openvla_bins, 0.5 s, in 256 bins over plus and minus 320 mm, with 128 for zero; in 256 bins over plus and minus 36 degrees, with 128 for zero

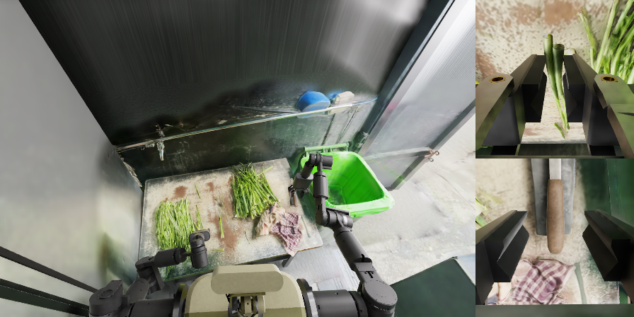R 356 220 1323, -1 63 77, 100 4 -2, 44. L -197 405 1212, -10 20 98, -98 13 -13, 13. Camera 1245, 1 -64 -77

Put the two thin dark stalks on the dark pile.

128 128 128 128 128 128 149 128 121 119 128 128 128 46
